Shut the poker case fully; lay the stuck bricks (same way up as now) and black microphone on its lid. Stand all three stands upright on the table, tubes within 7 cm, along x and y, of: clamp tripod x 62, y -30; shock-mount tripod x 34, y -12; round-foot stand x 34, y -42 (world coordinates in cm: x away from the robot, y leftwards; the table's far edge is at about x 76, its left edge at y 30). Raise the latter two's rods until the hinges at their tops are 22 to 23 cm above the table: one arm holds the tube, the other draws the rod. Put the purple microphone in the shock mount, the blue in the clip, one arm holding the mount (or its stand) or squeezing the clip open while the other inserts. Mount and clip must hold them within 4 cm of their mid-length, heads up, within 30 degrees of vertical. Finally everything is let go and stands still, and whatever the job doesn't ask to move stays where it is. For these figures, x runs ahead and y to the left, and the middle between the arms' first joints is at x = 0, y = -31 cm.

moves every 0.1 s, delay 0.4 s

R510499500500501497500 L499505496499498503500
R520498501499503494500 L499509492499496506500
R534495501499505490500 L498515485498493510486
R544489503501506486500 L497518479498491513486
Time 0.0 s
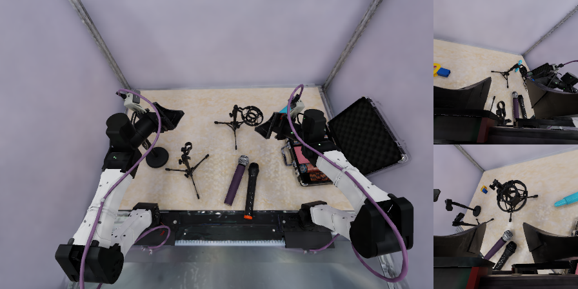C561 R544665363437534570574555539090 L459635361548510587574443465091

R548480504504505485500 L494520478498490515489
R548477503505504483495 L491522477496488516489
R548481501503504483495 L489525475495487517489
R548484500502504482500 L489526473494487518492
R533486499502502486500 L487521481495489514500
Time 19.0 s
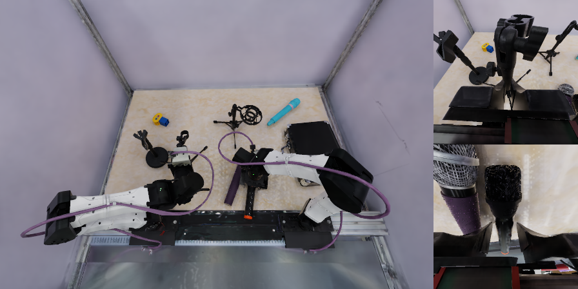C561 R533712316504599515598499480053 L465671335489518598599501511014

R499500500500500500465 L530495543496506498490
R499500500500500500465 L527493532498507496490
L527492533499508496490
L527494535499508496490
L528494544498507496490
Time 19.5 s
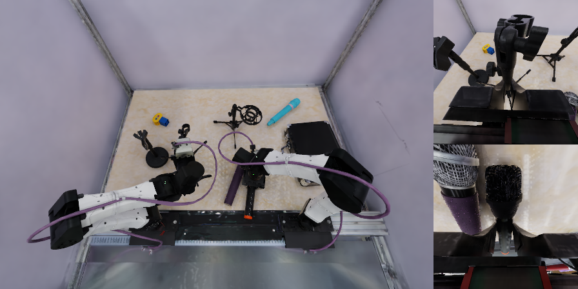C561 R533712316504599515598499480036 L466671346484521596599503515014

L524495536499506496490
L525495536499507496490
L525494537500508496490
L525494545499507496490
L522495537500506496490
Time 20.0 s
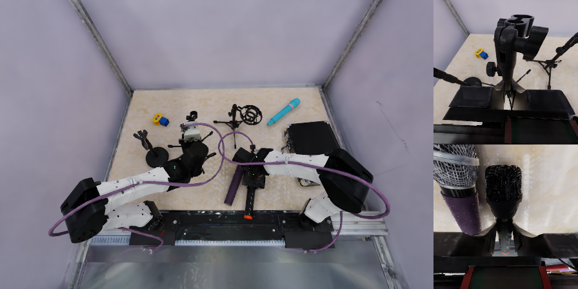C561 R533712316504599515598499480036 L473670359487525596599503513014

R499495501 L522495537500507495490
R500491501 L523495538501507495490
R499486501 L524495546501507495490
R498486502 L520495538501506496490
R498480502 L521495538501506496490
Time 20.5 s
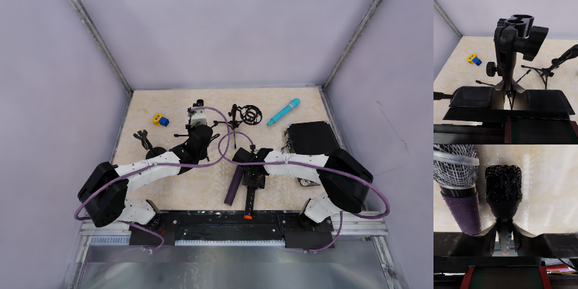C561 R533712316504599515598499480036 L478670372489528595599503510014

R499474502 L521494539502507496490
R499468501 L523493547502507496490
R498470501 L518496537501506496490
R499470501 L518497537502507497490
R501470500 L520496538502507497490
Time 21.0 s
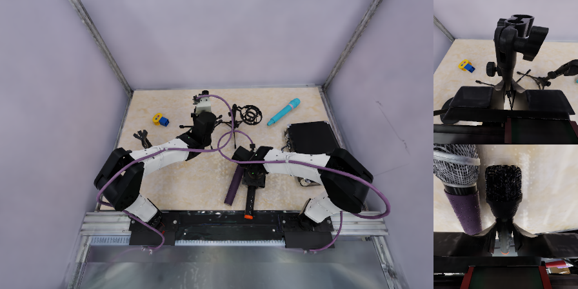C561 R534709316506599513598497480036 L483670386492529595600501508014

R501467499 L523496546502508497490
R501471500 L519497538502507497490
R501474499 L517499536502508498490
R502478498 L517500536502508498490
R502478499 L522498545503509498490
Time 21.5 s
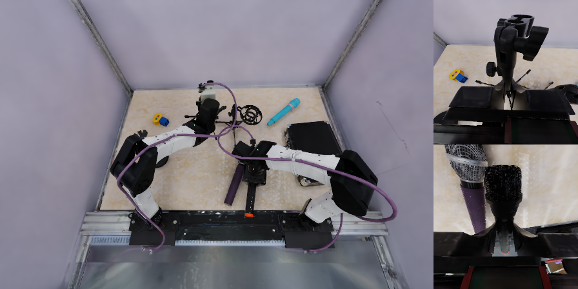C561 R533700316506599514598497480036 L488670401495529595600500506014

R500480500 L518498537503508498490
R499484500 L517500536503509498490
R500488500 L518500536504510499490
R499490500 L522497545505511498490
R498491501502500502490 L519497537505509498490
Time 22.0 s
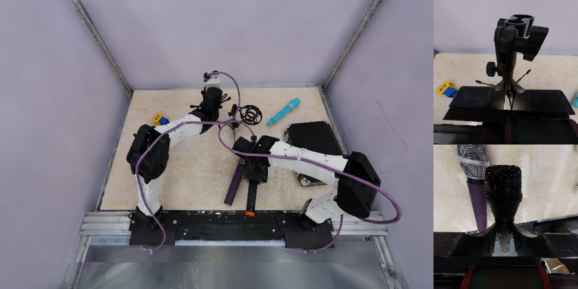C561 R533693316506599513598497480036 L493671417499528596600500501014

R498491501503500503490 L518499536505510498490
R498491501503500503490 L518499536505510499490
R498494501 L522496544506511498490
R499498501 L517495536505510498490
L514509529504509499490
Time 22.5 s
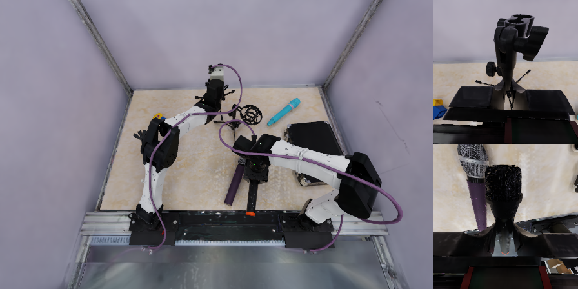C561 R533692316506599513598497480036 L497674429503526596600500496014

R500502501 L512520523503509500490
R500502500 L513519520503508499490
R500502500 L512521514504507498490
R500502500 L509516509504506497490
R500502500 L508506507506505496490
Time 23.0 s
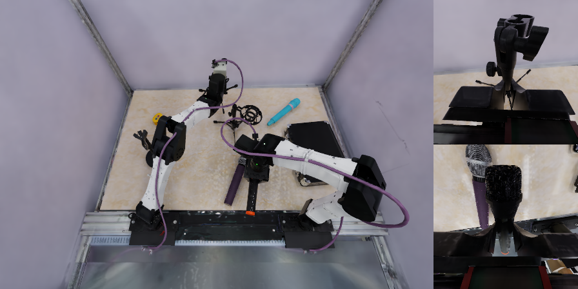C561 R533690316503599515598500481036 L501677441509523597600501491014

R500502500 L507500507508505495490
R500502500 L506501506507504496490
R500502500 L505506504506504496490
L504511503504504497490
L504512502503504497490
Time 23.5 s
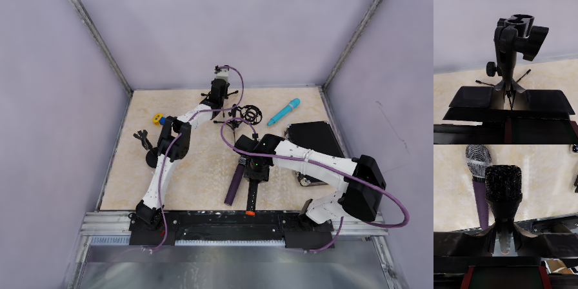C561 R533690316504599515598499480036 L502687444511524596599502488014

L504511502503504498490
L504510502503504497490
L504509502504504497490
L504507502504504497490
L504506502504504497490
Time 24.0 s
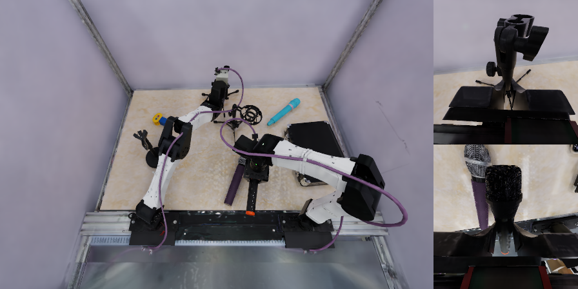C561 R533691316504599515598499480036 L503690444511523597599502488014

L504503502503504498490
L503503502503504498490
L503503501503504498490
L503503501503504498490
L503502501503504498490
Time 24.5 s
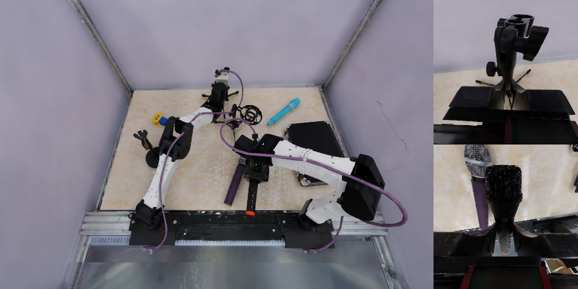C561 R533691316504599515598499480036 L503691444511522597599501488014

L502501502502503498490
L502500501
hold
hold
hold
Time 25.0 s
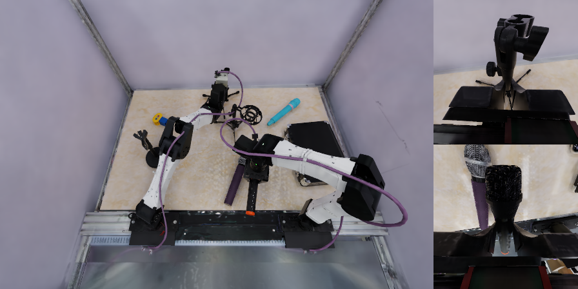C561 R533691316504599515598499480036 L503692444514520597599500485014

hold
R510499505500499500490 L500500500499500500532
R519498509 L500500500499500500531
R532497516500497500490 L500500500499500500529
R542495519500495500490 L500503499
R548495517499493500490 L499504498
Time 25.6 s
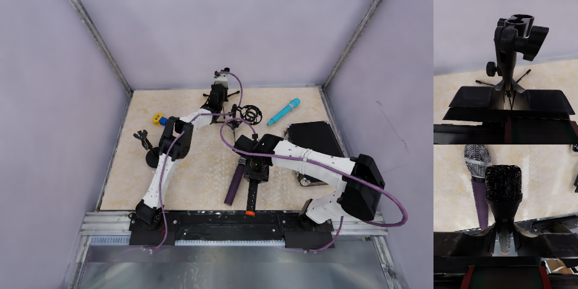C561 R533691316504599515598499480036 L503692445515519597599500485015

R536499508498492500490 L500505498
R535501505497491500490 L500504498
R536503505496490500490 L500504499
R542501509497490501490
R535501507498492501490
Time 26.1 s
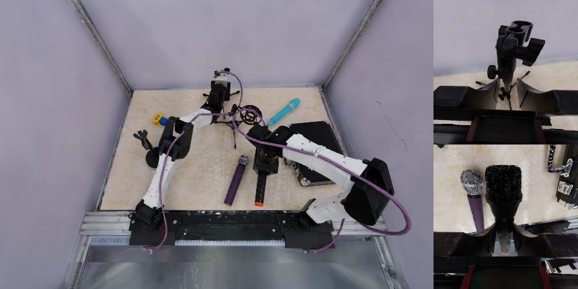C561 R546688326504598517598499479036 L503691445515518597599499485044

R533500506498490501490 L500497494
R533501507498489501490 L499496488
R539500511498490502490 L497497481
R532500510499491502490 L497493483
R530498511499490502490 L495478481504500498500
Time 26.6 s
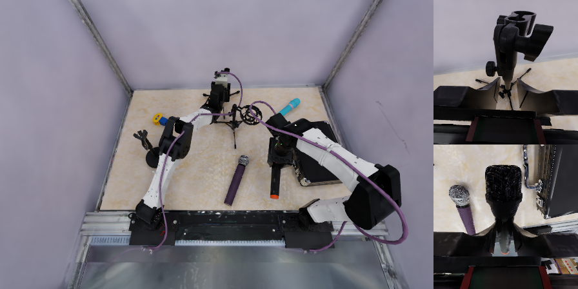C561 R558687331505599516599498483036 L503693444515521597599500485044

R529497515500489503490 L495466478507500497500
R535495520500490503490 L492465471506500497500
R529496518501492503490 L496465477507500497500
R528496517501490503490 L490467484504502500500
R528496517501489503490 L481472487500503503500
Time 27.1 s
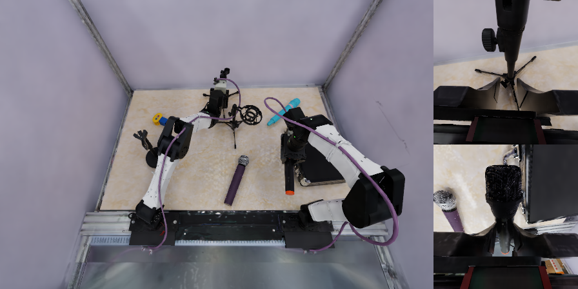C561 R571686335504599514599498488036 L500701438514528595599503484044

R535495522501490503490 L471478485495504507500
R529496518501492502490 L474482488495503507500
R529496517500491503490 L466485490493503508500
R529496516500490503490 L464491489491504510500
R536494520501491504490 L461497485487506512500
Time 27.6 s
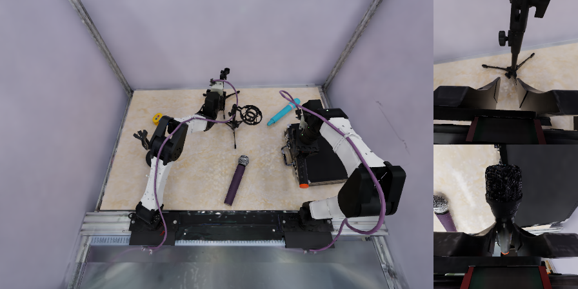C561 R587685343503599514600498492036 L495693430516530594598504482044

R529497516501492503490 L469498486489505510500
R528497515501491503490 L468496485489505511500
R529496516501491503490 L467495484489506511500
R536494520501491504490 L463494483487507512500
R530496516502493503490 L469491486490506510500
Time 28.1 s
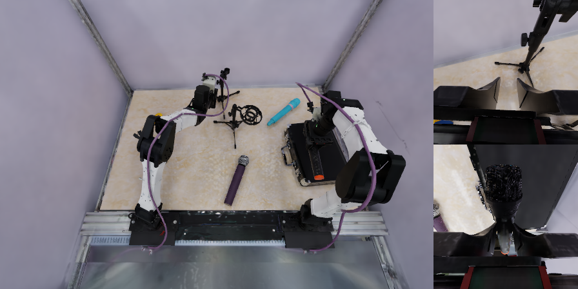C561 R599683350502599514600498496036 L483690429515540590597511479044

R528500514501492503490 L465488487492506509500
R525502513501492503490 L465485486493507508500
R531503518501492504490 L460484484492509508500
R526503515502494503490 L467483487495507506500
R515512508501495503490 L466485486496508505500
